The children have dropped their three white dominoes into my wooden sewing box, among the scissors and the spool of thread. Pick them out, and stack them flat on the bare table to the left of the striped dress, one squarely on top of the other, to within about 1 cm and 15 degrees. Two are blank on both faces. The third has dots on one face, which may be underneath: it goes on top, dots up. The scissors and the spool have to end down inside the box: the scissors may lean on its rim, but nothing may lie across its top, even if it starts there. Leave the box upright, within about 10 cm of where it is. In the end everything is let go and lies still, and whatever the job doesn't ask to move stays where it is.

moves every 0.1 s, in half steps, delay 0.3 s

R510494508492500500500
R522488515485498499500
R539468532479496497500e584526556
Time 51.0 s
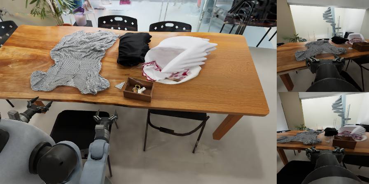C553 R451737398499527596600499501103e445715236 L348735416528525593595503470104e309716257

R551466539472498496500e605532586
R536464530486498495500
R534470529485498497500
R545482532471496499500
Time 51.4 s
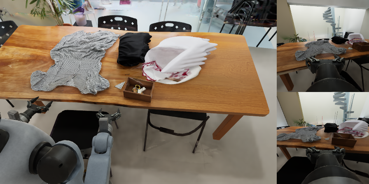C553 R456737401498542591600500502103e455717242 L348735416528525593595503470104e309716257

R542484527476496494500e736370591
R554488528469496491500e704340611
R558482537467496492500
R569476545469498491500
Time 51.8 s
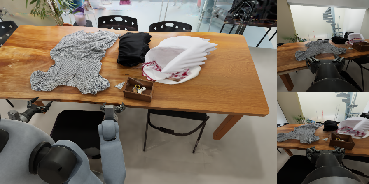C553 R462731407496552585600502504103e486709257 L348735416528525593595503470104e309716257

R569478547468498493500e581326612
R553482532482500494500e543384566
R559482533478500495500e529370569
R560482537474500496500
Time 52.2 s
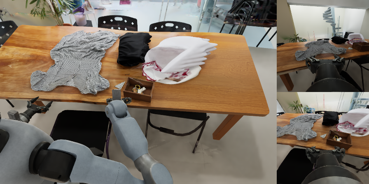C553 R471729413494571570600501508103e516678280 L348735416528525593595503470104e309716257

R557482533477500497500e510360574
R576476535474502496500e500340578
R587472537474504494500e489318581
R595470535473504492500e478318579
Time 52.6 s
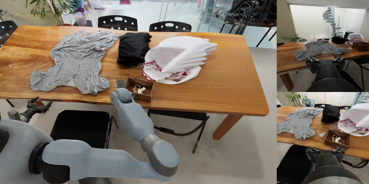C553 R474729418493579561599501510103e522659293 L348735416528525593595503470104e309716257

R605464534477506491500e469326569
R608462529483510490500e468348553
R594464524489510490500e468386539
R557476521494504493500
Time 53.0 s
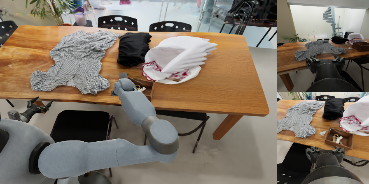C553 R476730421490586550599504514103e521642304 L348735416528525593595503470104e309716257

R521498509493500498500
R516498508493500498500e476458530
R516496508494500499500e473452531
R514494509
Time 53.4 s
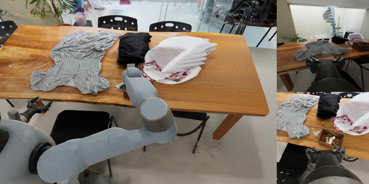C553 R489725425495590543599501510103e516622312 L348735416528525593595503470104e309716257

R511498503
Re495490505
Re493492506
hold
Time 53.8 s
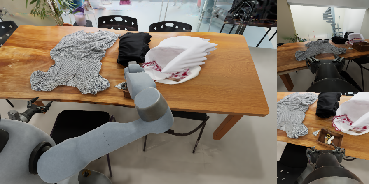C553 R491725426495592540599501510103e512616317 L348735416528525593595503470104e309716257

hold
hold
R515510513499506504460
R528522524498512509460
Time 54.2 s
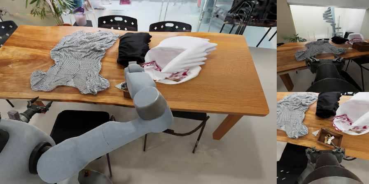C553 R491725426495592540599501510103e512615317 L348735416528525593595503470104e309716257

R541528531498516511460e483494539
R541526531500516510467e477488541
R541522525499514506479
R533520519499510506490
